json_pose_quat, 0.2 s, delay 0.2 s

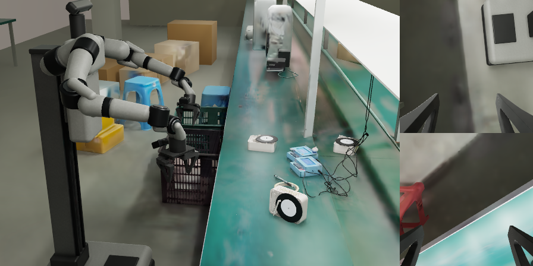R 486 -370 161, 1 0 -100, 59 81 1, 89. L 408 285 119, -4 -47 -88, -100 9 0, 60. Base. Camera 751 -1801 840, -13 93 -34, 99 13 0
{"right": {"position": [0.486, -0.370, 0.161], "rotation": [0.005, 0.308, 0.951, 0.004], "gripper": 0.089}, "left": {"position": [0.408, 0.285, 0.119], "rotation": [0.178, 0.653, -0.718, 0.163], "gripper": 0.060}, "base": [0.000, 0.000, 0.000]}

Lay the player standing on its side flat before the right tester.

{"right": {"position": [0.486, -0.370, 0.162]}, "left": {"gripper": 0.059}, "base": [0.020, 0.003, 0.000]}
